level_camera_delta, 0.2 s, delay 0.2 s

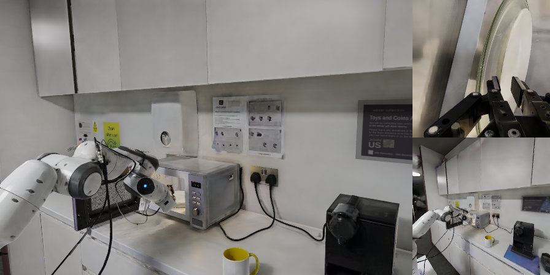R -177 491 1350, 20 50 84, 10 -86 49, 22. Camera 564, 0 13 99, 100 2 0

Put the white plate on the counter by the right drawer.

R499502503500500502499
